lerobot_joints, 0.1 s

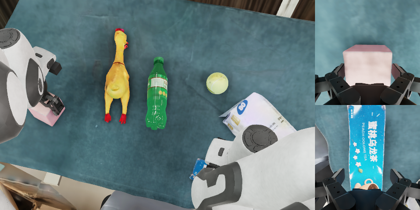R joints 54 4 -31 -169 14 172 -112, 302 -149 33, 0 -1 -100, 97 -23 0, 85. L joints 20 15 2 -144 0 158 -6, 430 419 47, -2 0 -100, -30 -95 1, 85. Camera 14 6 1037, 43 8 -90, 17 -98 0
{"right_j1.pos": 54.4, "right_j2.pos": 4.4, "right_j3.pos": -31.2, "right_j4.pos": -169.0, "right_j5.pos": 13.8, "right_j6.pos": 172.4, "right_j7.pos": -112.4, "right_grip.pos": 100, "left_j1.pos": 19.9, "left_j2.pos": 15.2, "left_j3.pos": 1.5, "left_j4.pos": -143.6, "left_j5.pos": -0.1, "left_j6.pos": 158.0, "left_j7.pos": -5.9, "left_grip.pos": 100}

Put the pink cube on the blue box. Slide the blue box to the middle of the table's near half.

{"right_j1.pos": 53.5, "right_j2.pos": 4.4, "right_j3.pos": -29.6, "right_j4.pos": -168.8, "right_j5.pos": 16.5, "right_j6.pos": 172.2, "right_j7.pos": -113.4, "right_grip.pos": 96, "left_j1.pos": 20.2, "left_j2.pos": 14.9, "left_j3.pos": 1.3, "left_j4.pos": -143.9, "left_j5.pos": -0.7, "left_j6.pos": 158.6, "left_j7.pos": -5.7, "left_grip.pos": 95}
